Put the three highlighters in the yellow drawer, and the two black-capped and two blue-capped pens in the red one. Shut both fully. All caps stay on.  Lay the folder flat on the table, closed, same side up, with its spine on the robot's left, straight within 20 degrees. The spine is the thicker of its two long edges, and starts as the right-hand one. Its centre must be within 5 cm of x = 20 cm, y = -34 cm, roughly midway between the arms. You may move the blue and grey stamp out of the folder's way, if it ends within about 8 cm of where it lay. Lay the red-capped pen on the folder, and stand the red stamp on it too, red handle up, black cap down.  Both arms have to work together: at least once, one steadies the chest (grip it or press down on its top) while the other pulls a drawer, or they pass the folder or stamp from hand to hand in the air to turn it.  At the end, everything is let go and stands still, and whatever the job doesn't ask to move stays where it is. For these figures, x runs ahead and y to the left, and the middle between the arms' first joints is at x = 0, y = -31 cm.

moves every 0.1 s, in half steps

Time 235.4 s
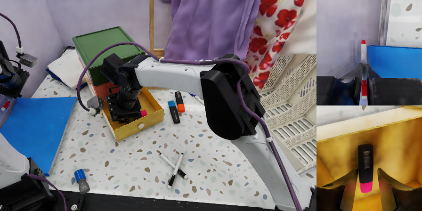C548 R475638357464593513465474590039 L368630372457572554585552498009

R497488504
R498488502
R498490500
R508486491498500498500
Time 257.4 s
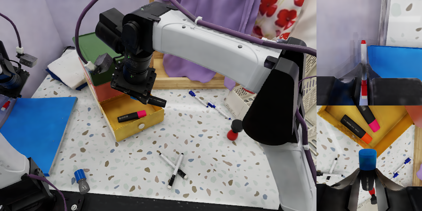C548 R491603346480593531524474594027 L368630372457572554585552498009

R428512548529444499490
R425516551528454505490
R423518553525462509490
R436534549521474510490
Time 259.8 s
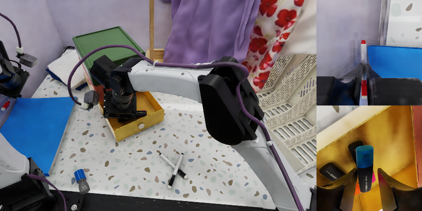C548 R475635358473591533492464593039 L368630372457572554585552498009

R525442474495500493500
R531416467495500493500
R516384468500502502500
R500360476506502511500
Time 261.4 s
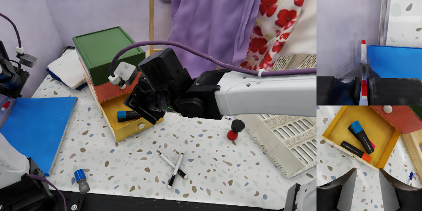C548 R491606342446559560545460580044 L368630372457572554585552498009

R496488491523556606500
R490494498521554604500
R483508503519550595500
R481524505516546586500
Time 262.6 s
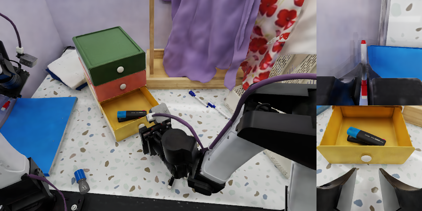C548 R491627337452515587587496549044 L368630372457572554585552498009

R498516498499504504500
R497518495
R496516497
R498508498
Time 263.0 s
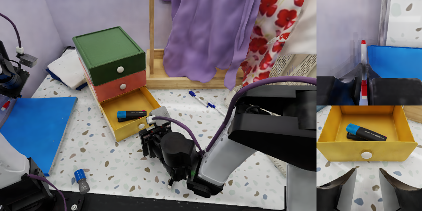C548 R491630336453515587588496548044 L368630372457572554585552498009

hold
R497494504
R498496502
hold
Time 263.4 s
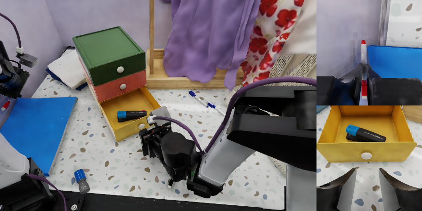C548 R491629336454515587588497547044 L368630372457572554585552498009

hold
R493502503498498498500
R491506504499496496500
R483506517497496495500
R478512529497496493500
R469516545496494491500
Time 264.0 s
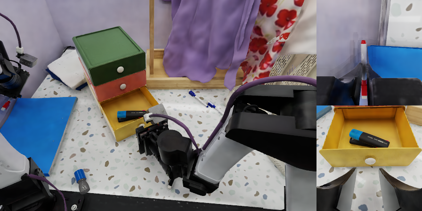C548 R488628338453513587588499548044 L368630372457572554585552498009

R469520557496494489500
R464520571496496489500
R459520576496494489500
R454518583496496489500
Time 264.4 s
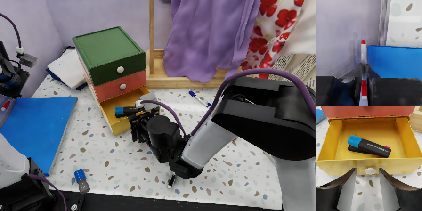C548 R482629350453514587588500547044 L368630372457572554585552498009

R456516585496494489500
R458514582498496489500
R461512578498496489500
R467510567500496492500
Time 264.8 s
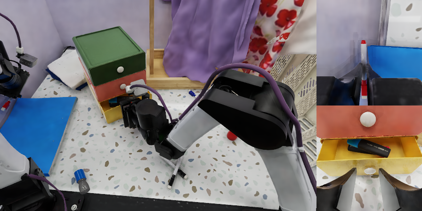C548 R474629363454514588589500546044 L368630372457572554585552498009

R473508560500496492500
R482508543500496492500
R487508534500496492500
R493508527500496492500
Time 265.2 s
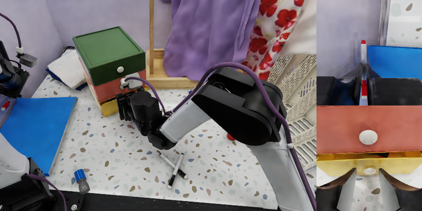C548 R471628369454514588589500546044 L368630372457572554585552498009

R494506523499496494500
R496506520499496494500
R499506516499496494500
R502506513499498494500
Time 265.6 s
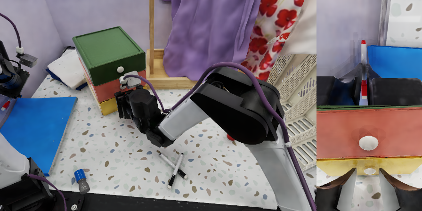C548 R470628370454514588588499547044 L368630372457572554585552498009

R502506511499498494500
R502506511499498494500
R502506511499498494500
R502506509
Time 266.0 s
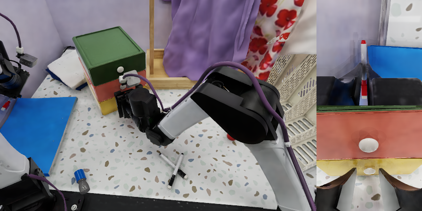C548 R469629371453514587588499547044 L368630372457572554585552498009

R503506507
R502504502
hold
hold
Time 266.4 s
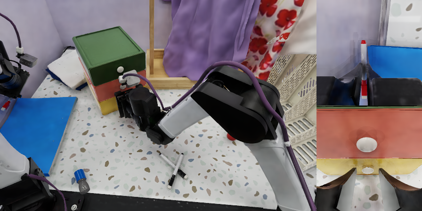C548 R470629372453516587588497548044 L368630372457572554585552498009

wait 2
R503496496
R505494495502502502500
R516500479498502500500
R527506464495502495500
R534480451495500493500
R532440447495500493500
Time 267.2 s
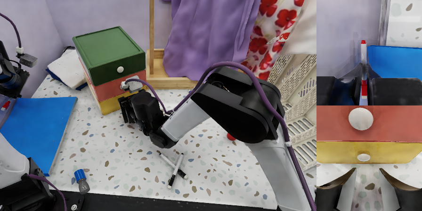C548 R474635368455523586588494548044 L368630372457572554585552498009

R516372470503500505500
R494330487510500514500
R488360500510500514500
R486408510506502509500
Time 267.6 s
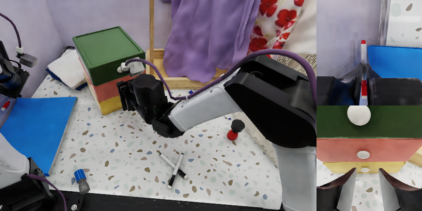C548 R474615368453516587588497548044 L368630372457572554585552498009

R488456508
R495480503
R496486497
R497488493
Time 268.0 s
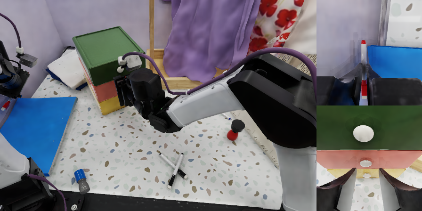C548 R472612369453516587588497548044 L368630372457572554585552498009

R497488493
R497488493
R497486493
R499486496
R500486498
R502486500
R502486500
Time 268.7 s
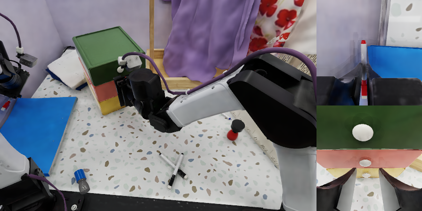C548 R472613369454517587588496547044 L368630372457572554585552498009

R500486498
R500486498
R500488498
R498488498
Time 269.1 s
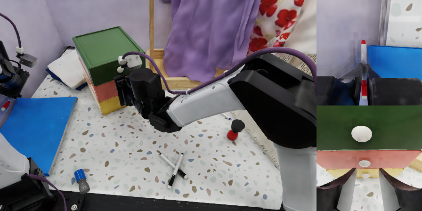C548 R473612370454516587588496547044 L368630372457572554585552498009

R498492498
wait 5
R498504500
R495504503
R491504506
R486502510
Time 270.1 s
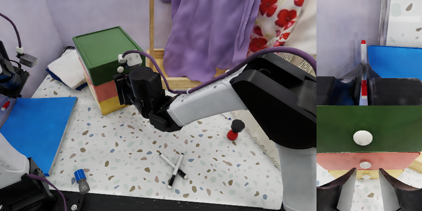C548 R472610370454515587588497547044 L368630372457572554585552498009

R483502513
R486510512
R490524508
R495534503495500495500
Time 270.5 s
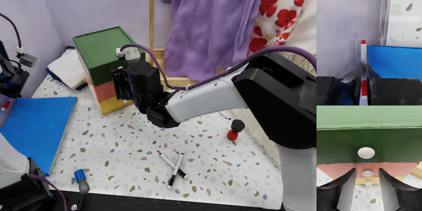C548 R470606371454512588588498547044 L368630372457572554585552498009

R497538504495500493500
R497538504495500493500
R497538504495500493500
R497536504495500495500
R498532502497500495500
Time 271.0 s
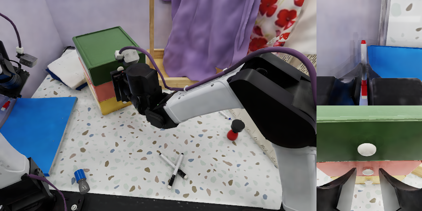C548 R470609371454514588588497547044 L368630372457572554585552498009

R500518500
hold
R500494500
R500492500
R500492500
R500492500
R500494500
R500494500
R500494500
R500494500
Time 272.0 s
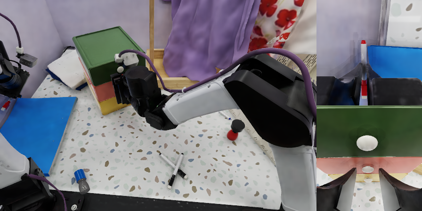C548 R470611371454516587588497547044 L368630372457572554585552498009

R500494500
R500496500
hold
hold
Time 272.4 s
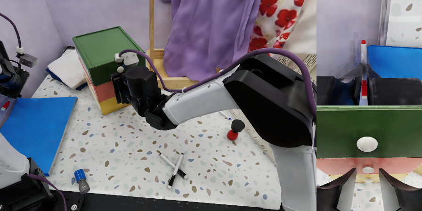C548 R470611371454515587588497547044 L368630372457572554585552498009

R502498500500500500460
R502498498500500500460
R502498498500500500470
R500498498500500500480
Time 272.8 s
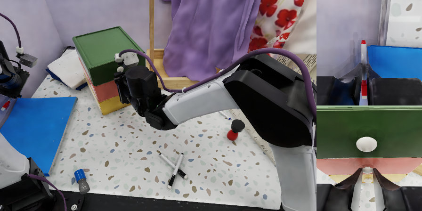C548 R470611371454515588588497547022 L368630372457572554585552498009

R500498498500500500480
R500498498500500500480
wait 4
R505494495
R508490491501502504490
R519492473
R531492455
R540492440
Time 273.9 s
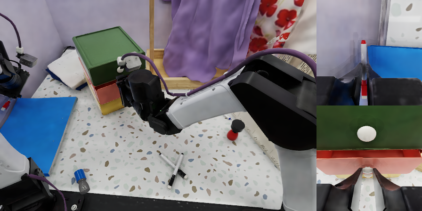C548 R472611368454515588588497547022 L368630372457572554585552498009

R545492435
R546494429
R548496426500504502490
R546498427
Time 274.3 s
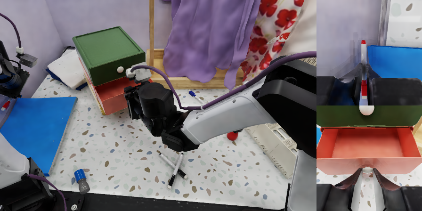C548 R480611355454515588588497547022 L368630372457572554585552498009

R544498429
R536500440500502502490
R530500449
R521500461
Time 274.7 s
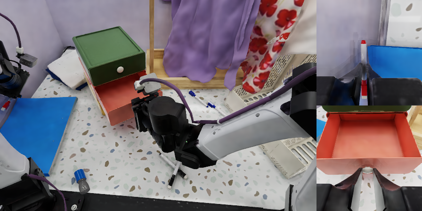C548 R485611345454515588588497547022 L368630372457572554585552498009

R518500469500500500490
R512500478
R507500483
R504500491
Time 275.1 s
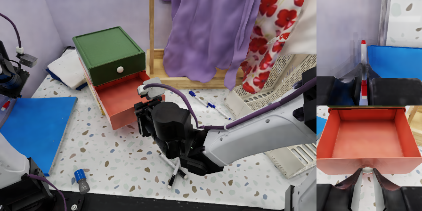C548 R487611342454515588588497547022 L368630372457572554585552498009

R501500494
R501500496500498500524
R501500496500498500524
R501500496500498500522
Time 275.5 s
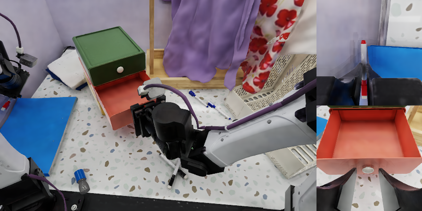C548 R487610341454515588588497547044 L368630372457572554585552498009

hold
R502506500
R502506500
R500506500
R500504500
R500504500
R507516495494502497500
R514526490491504492500
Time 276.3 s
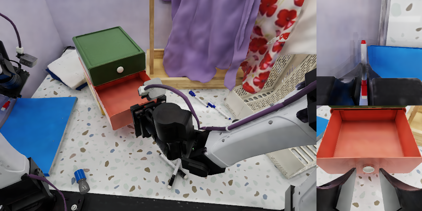C548 R487610341454515587588497547045 L368630372457572554585552498009

R530540471479504490500
R544552451468504486500
R561556436452510487500
R572558430439516487500
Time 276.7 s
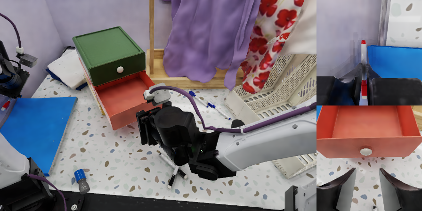C548 R492615334455528585588501547045 L368630372457572554585552498009

R584562432425526488488
R590566431417534487488
R590560433411546487491
R588550433409556487500
